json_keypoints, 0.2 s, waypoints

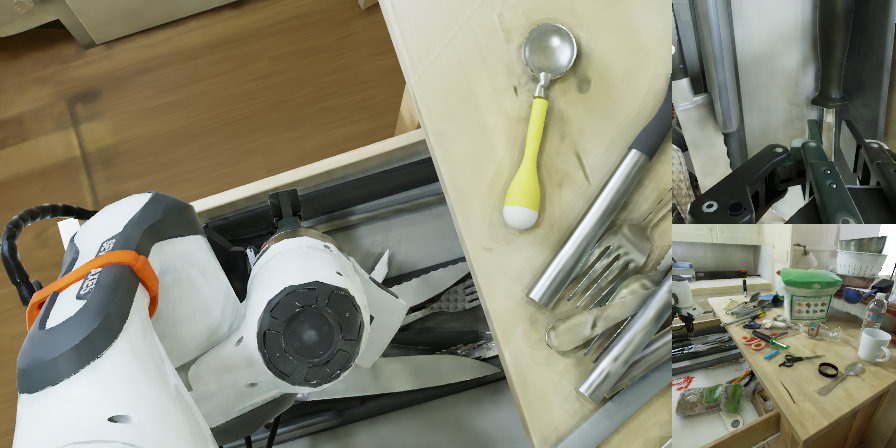R 461 306 -139, 9 28 -96, 34 89 29, 22. Camera 434 189 766, 8 12 -99, 84 -55 0
{"arm": {"points": [450.5, 272.8, -24.0, 454.2, 287.6, -144.9, 468.7, 325.3, -132.4]}}

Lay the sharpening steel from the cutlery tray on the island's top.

{"arm": {"points": [459.9, 281.8, -52.5, 465.3, 295.9, -173.4, 478.2, 333.9, -161.1]}}
